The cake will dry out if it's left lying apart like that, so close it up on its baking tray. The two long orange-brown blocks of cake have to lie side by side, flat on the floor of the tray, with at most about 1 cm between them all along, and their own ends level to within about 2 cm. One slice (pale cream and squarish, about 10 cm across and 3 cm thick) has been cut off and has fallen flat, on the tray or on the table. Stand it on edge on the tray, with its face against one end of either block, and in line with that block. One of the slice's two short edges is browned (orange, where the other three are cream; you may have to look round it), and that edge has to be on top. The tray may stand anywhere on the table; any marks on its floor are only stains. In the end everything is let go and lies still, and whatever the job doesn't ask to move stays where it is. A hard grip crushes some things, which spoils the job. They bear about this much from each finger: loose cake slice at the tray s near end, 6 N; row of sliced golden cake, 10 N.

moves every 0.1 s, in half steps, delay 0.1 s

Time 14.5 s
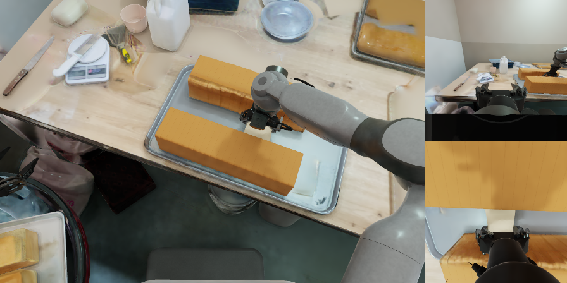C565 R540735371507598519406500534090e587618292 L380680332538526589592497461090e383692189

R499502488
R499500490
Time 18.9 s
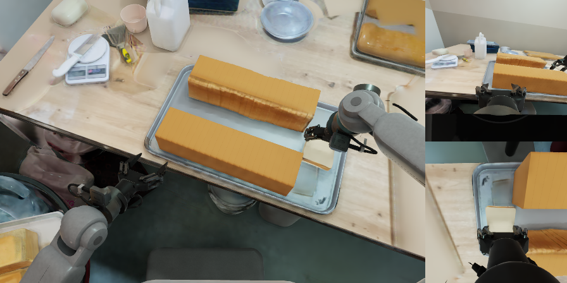C565 R587726350504598520407496537083e619615258 L461709337540546579591486462090e380696207

R520492493503514512500 L553506485494504500500e475486553
R516492495503514512500 L551504485492504500500e485492551
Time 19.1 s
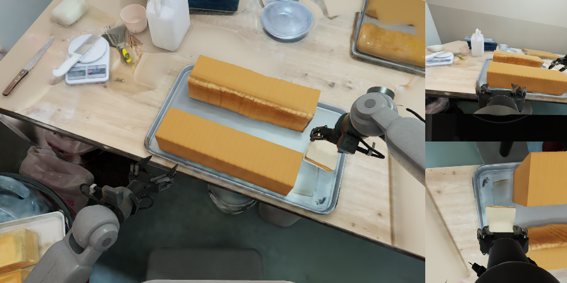C565 R589726349500598521410491543083e621616253 L467710335541548577591485461090e379696213

R516490495503516514500 L561508481490502499500
R522488493503518516500 L577506478490504499500
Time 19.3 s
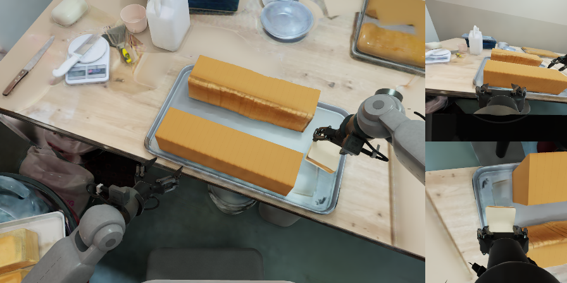C565 R591725348497598521413487547083e622617251 L472712334541551576591484462090e378696218

R514490499503514512500 L555504483492504500500e497496556
R510490501503512512500 L551500483494504500500e505502552
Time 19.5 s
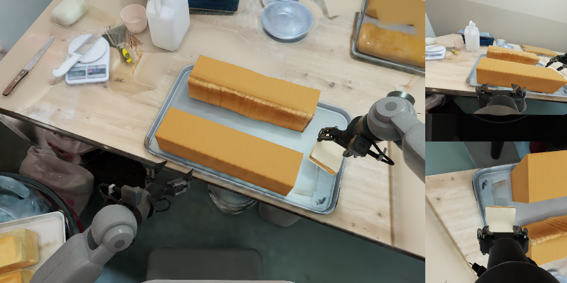C565 R593725347494597522416483552083e624618247 L479713332542554573590481462090e380697224

R504488500503514516500 L559504479492502500500
R508488498503518518500 L576506472488504497500
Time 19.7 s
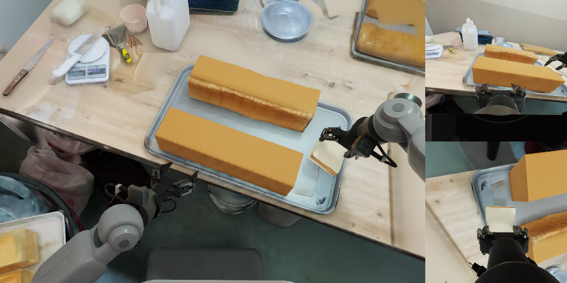C565 R593724346490597523419479555083e625619245 L483713330542556572590481462090e381698229

R508490500503512514500 L551502483492502498500e515502551
R506490502503514516500 L549508489492502500500e521504549
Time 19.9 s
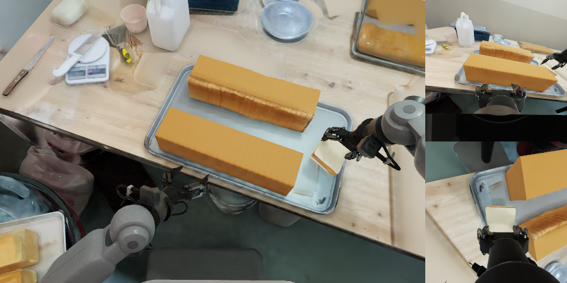C565 R594723346486596524424474559083e626620242 L490713328543558569590478462090e384700234

R502490502501516520500e505502484 L553516487490502501500
R504492502501516518500e505502486 L559514483490504499500
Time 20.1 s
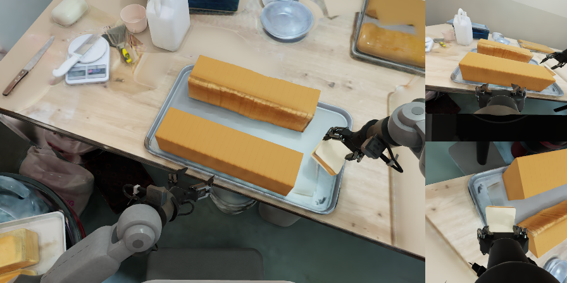C565 R594723346481595525428469562083e626621240 L495715327543560567590477462090e387701238

R506494502501510510500 L533508492494502500500e510496539
R502496502502508508500 L518516503e488480541
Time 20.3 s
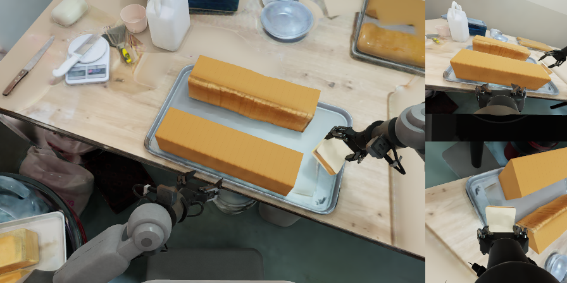C565 R594722346477594526433466566083e627621239 L500716325545562564589475462090e391703241

R500496504499508510500 L511524513
R500496504499508510500 L514528509
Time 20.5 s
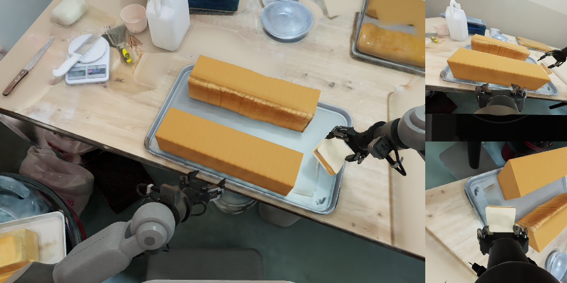C565 R594722346475593527436463567083e627622238 L502717325545562564589475462090e390701245

R502498502500506508500 L512522509e490480532
R500500500500504506500 L510516509e482472541
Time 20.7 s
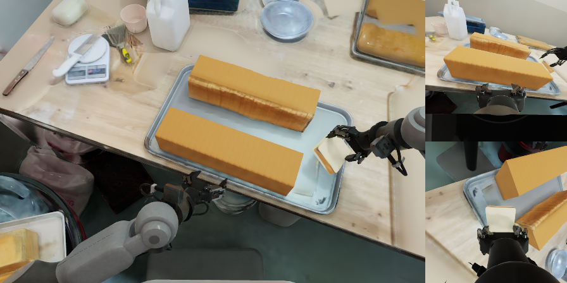C565 R594721346473592527439462569083e627622238 L503720326545562564589475462090e390700246

R500500500500504506500 L506514508
R498500502500504506500 L508514504
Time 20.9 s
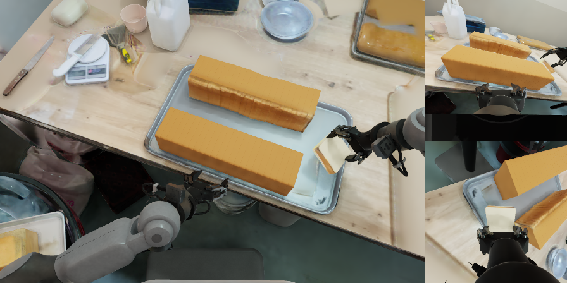C565 R594721346471592527440461570083e627622238 L504721327544562564589475462090e389698250

R500500502500504506500 L508514504e490480530
R500500500500504506500 L508514506e488472537
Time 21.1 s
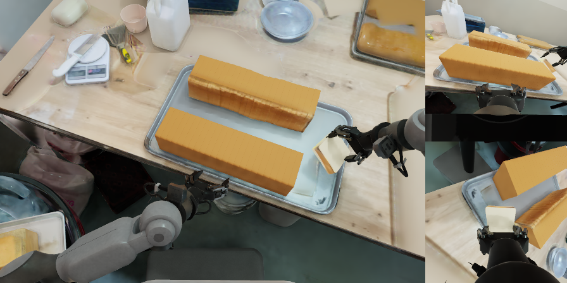C565 R594721346470591527442460571083e627622237 L505722327545562564589475462090e388697251

L502510506
L500506502
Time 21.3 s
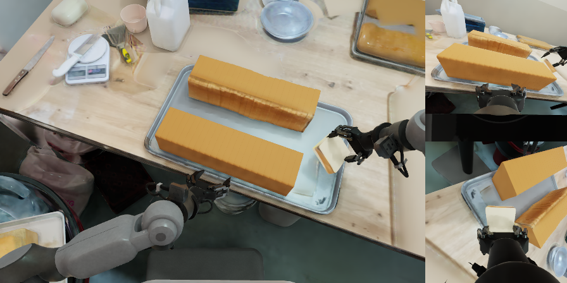C565 R594721346469591527443459572083e627623237 L506723328544562564589475462090e387695254

hold
hold
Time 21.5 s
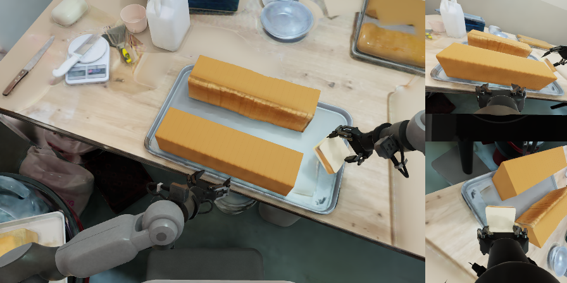C565 R594721346469591527444459572083e627623237 L506723328544563564589476462090e387694255

hold
R496496502497510514500 L507502514
R494496500495518526500 L515500527
R502500498492522530500 L520498537
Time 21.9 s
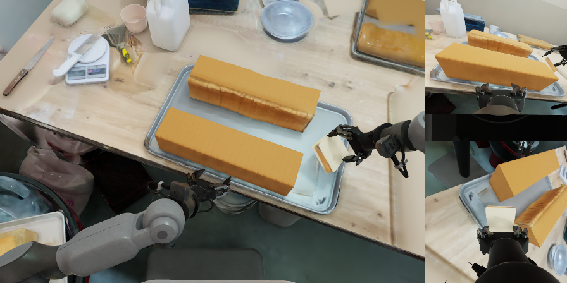C565 R592720346463589528450456574083e627623237 L506724330544563564589476462090e388695256

R502502496490522530500 L520498543e513482547
R502504496486520527500 L520498545e513476553
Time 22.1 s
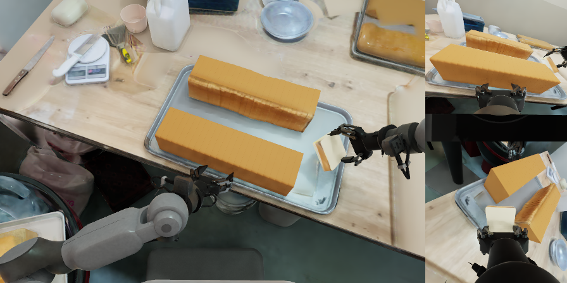C565 R592720346455585529461453579083e627624237 L509724333545563564589475462090e390694259

R498502498486520529500 L519498549
R496502500484518527500 L519500549
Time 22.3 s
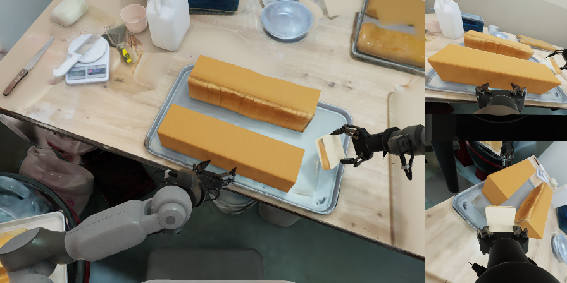C565 R591719346448581529473453584083e627624238 L511724337545563564589475462090e392692264

R496506498482518527500 L519500549
R494504500482518527500 L517498551e520480543
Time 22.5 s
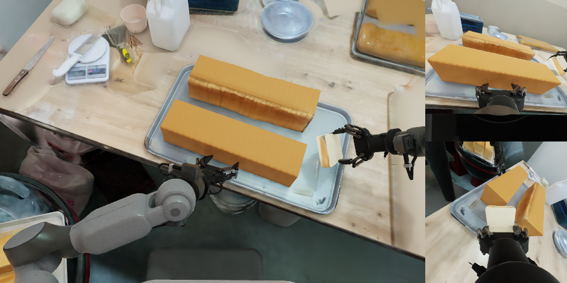C565 R590719346441576528484455588083e627624240 L513724342545563564589475462090e394692267

R494506500482518527500e497518514 L517498553e520476545
R494506500485518525500e497522510 L517498551
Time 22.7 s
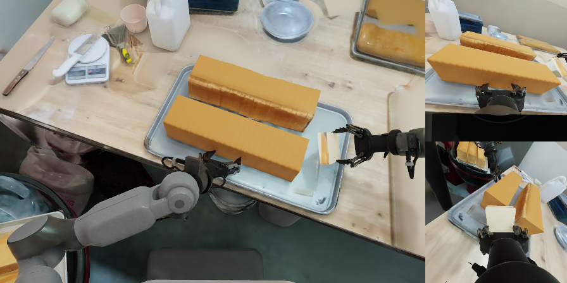C565 R589718346436571528494459591083e626625242 L515724346545563563589475462090e396690271

R492506500485518523500 L516498543
R496506498487512515500 L512500531500498500500
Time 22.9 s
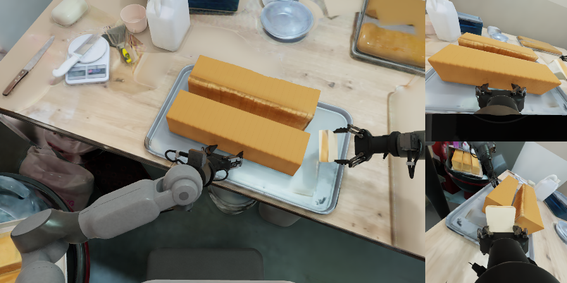C565 R588718346431566529504464593083e626627243 L517724351545563564589475462090e398689274

R496502500489510513500 L509500527e508480529
R494500502489512515500 L509498525e506474530
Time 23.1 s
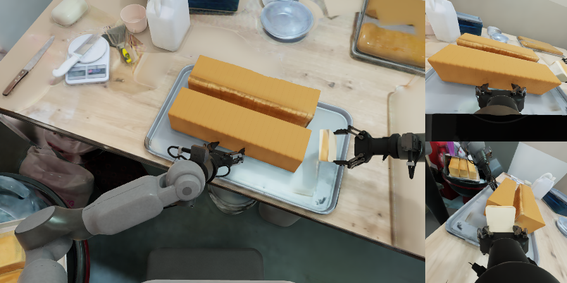C565 R588719346428564529510468594083e626628244 L518724353545563564589475462090e400688276

R494502502489512513500 L505498524
R496504500491508510500 L503498518
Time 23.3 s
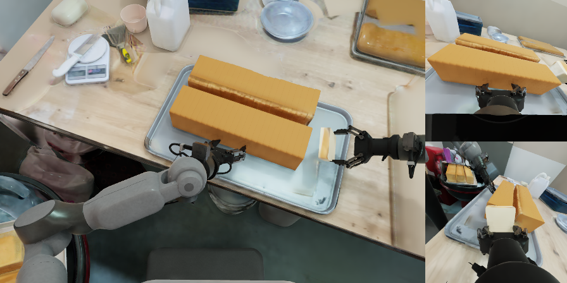C565 R587719346426561530516473595083e626628244 L519724355544563564589475462090e400686278

R494500500489508513500 L503498516
R492500502485512517500e500520502 L505498516
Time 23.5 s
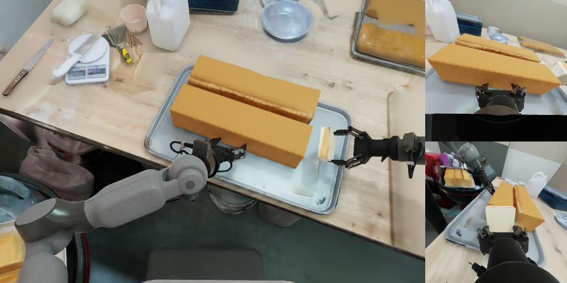C565 R587718346425558530520476595083e626629245 L520724356544563564589475462090e401685279

R494502502487512515500e500520498 L505498516e505482520
R492500500487516521500 L503498514e503478520
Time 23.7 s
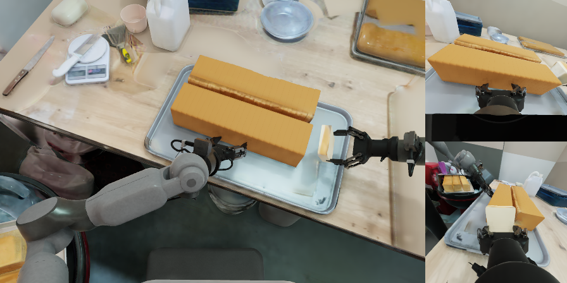C565 R586718347422555531525483595083e625631245 L520724358544563564589475463090e402685280

R494502498481518525500 L503498512
R496506496487510513500 L502498508
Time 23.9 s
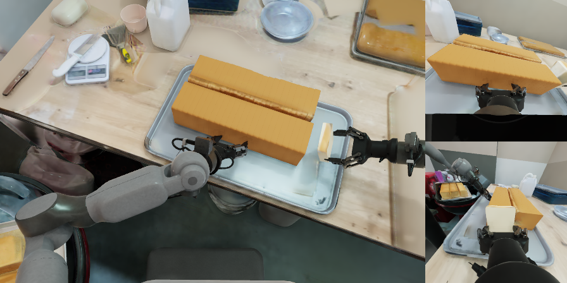C565 R585718347420550533532490594083e625632245 L521724358544563564589475462090e402683282

R498506500 L500498506
L500498504
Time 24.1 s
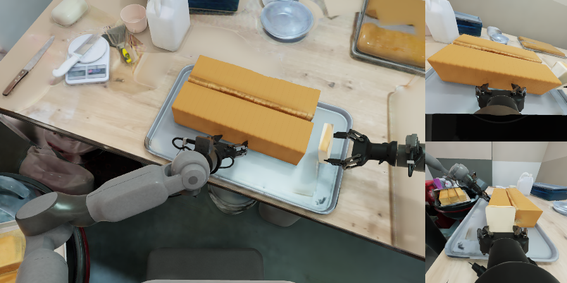C565 R585719346419549533535494593083e625633246 L521724359544563564589475462090e402683282

L500498504
L500498504
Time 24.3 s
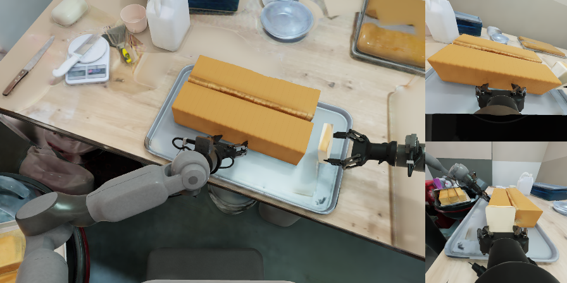C565 R585719346419549533535494593083e625633246 L521724359544563564589475463090e402683282

L500496504
L500496504
L500498504
L500498504
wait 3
R488510501 L491490483
R476522505500502500500 L484482467
R470528504 L476474457
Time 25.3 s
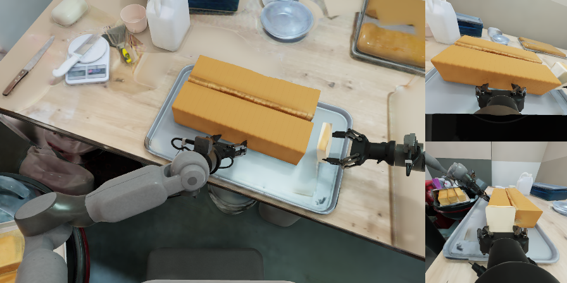C565 R584719347419548534536494593083e625633246 L519722358543562565590476463090e401682282

R470528502500502500500 L475474449
R472522502 L466464454
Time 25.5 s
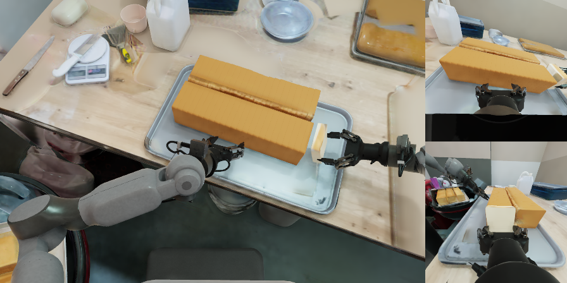C565 R581722348420548535537494593083e625633247 L516719355543562565590476464090e397682280

R472518500 L464460456
R478514505 L460456460
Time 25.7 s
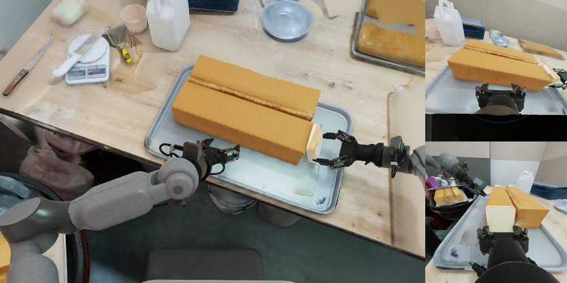C565 R578724349420548536538494592083e625634247 L512715352543562565590476464090e393680278

R478514505 L458454460e451466487
R486508501 L475472473e468470498
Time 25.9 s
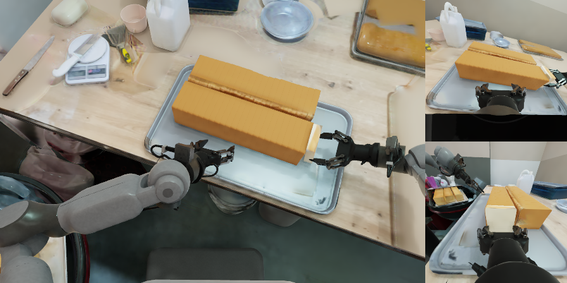C565 R576725350420548536538494592083e624634248 L508711348543563565590475464090e389678277

R490508499 L479476475
R492508500 L478480469
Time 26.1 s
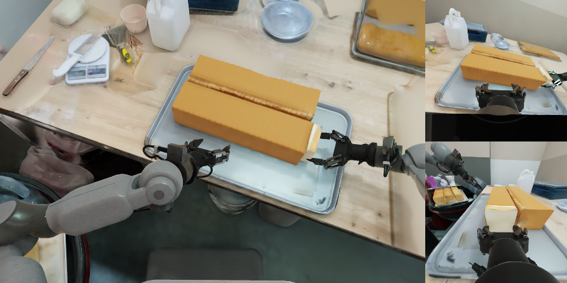C565 R575726350420548535537494593083e624634249 L505707347544562565590475464090e385675276

R492510502e500512498 L473474473
R494506500e500512496 L487486479
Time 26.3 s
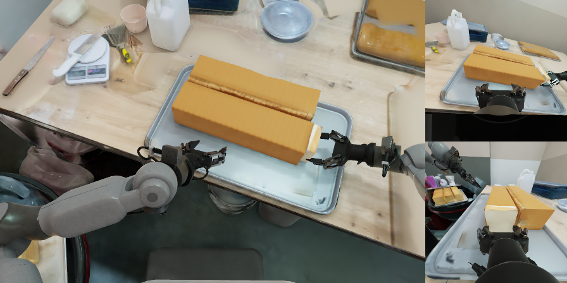C565 R574726350420549535537494593083e624635249 L502704345544562565590475464090e382673275

R494504500 L489490483
R496506498 L489490481e484476501
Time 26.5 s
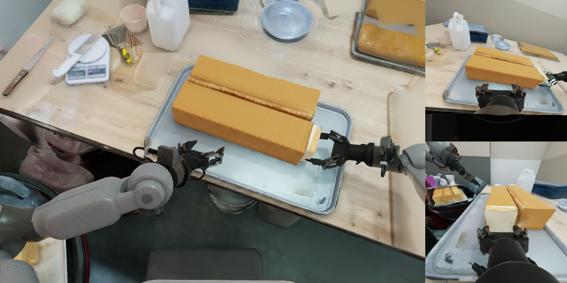C565 R574727350420548535537494593083e624636249 L500703344544562565590475463090e381672274

R496506498 L487488483e482472501
R496504500 L491494483
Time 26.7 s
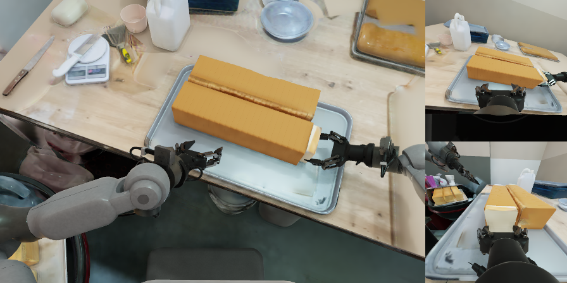C565 R574727350420549535537494593083e624636249 L499701343544562565590475464090e379670274

R496504500 L493498482
R496504500 L493496482
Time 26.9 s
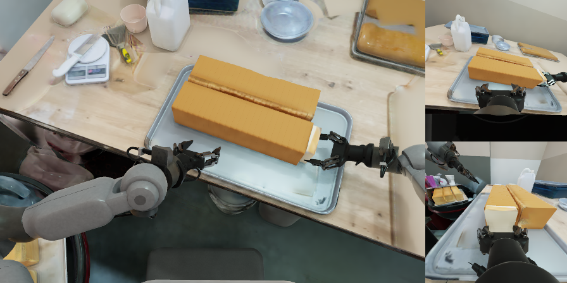C565 R574728350420549535537494593083e624636249 L498700343544562565590475463090e378668274

R496504500 L493494486
R496504500 L493494486
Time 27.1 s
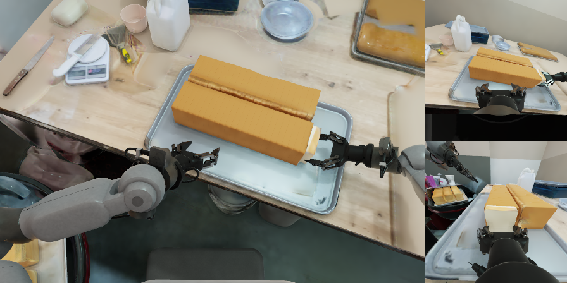C565 R574728350420549535537494593083e624636249 L497699342544562565590475463090e377668273

L495500488e492482502
L499502488e496484504
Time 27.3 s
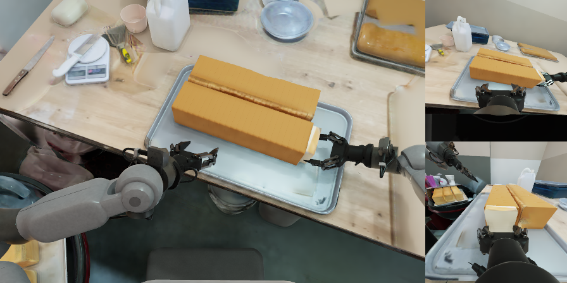C565 R574728350420548535537494593083e624636249 L496698341544562565590475463090e376667273

L503506488
L503508488
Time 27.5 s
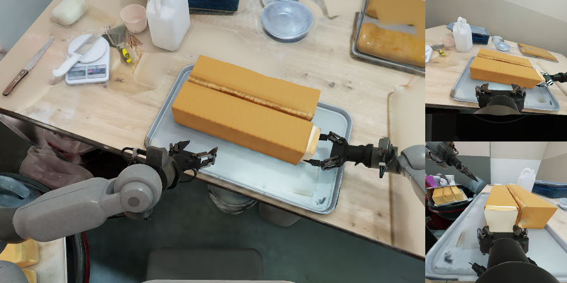C565 R574728350420548535537494593083e624636249 L496697342544562565590475463090e375665273

L503508490
L503508490
L502506492
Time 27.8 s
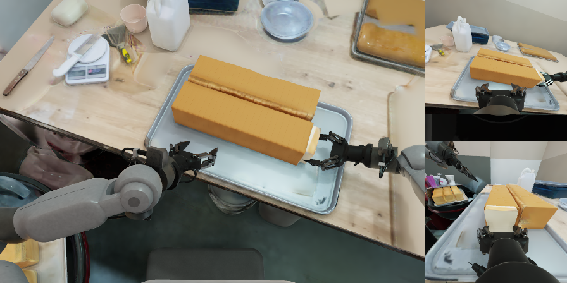C565 R574728350420548535537494593083e624636249 L496698341544562565590475463090e375665273

L502504494
L500504496
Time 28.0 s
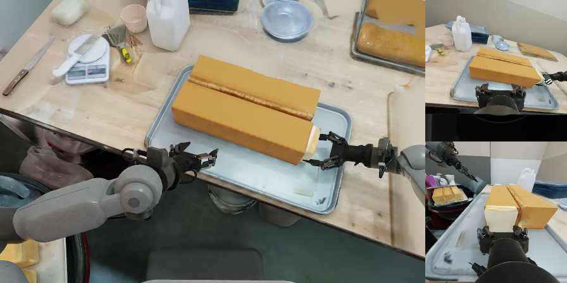C565 R574728350420548535537494593083e624636250 L496698341544562565590475463090e375665273

hold
hold
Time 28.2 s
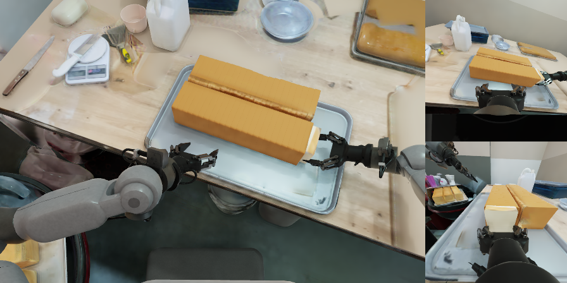C565 R574728350420548535537494593083e624636250 L496698340544563564589475463090e375665273

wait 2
R500500500500500500507
R500500500500500500507
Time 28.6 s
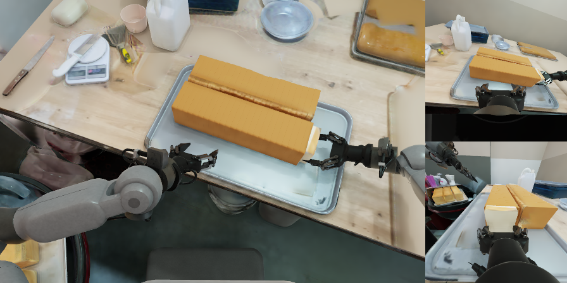C565 R573728350420548535537494593084e624636250 L496698340544563564589475463090e375665273

R502500500500500500505
R504500502
